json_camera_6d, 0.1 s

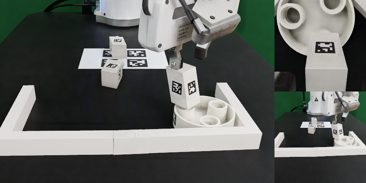R 81 -55 519, -2 88 47, -69 33 -64, 47. Camera 312, 2 -88 -47
{"arm": {"position": [0.081, -0.055, 0.519], "rotation": [0.720, 0.337, -0.607, -0.694, 0.327, -0.642], "gripper": 0.047}}

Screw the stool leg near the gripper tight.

{"arm": {"position": [0.086, -0.055, 0.520], "rotation": [0.722, 0.337, -0.604, -0.691, 0.331, -0.642], "gripper": 0.048}}
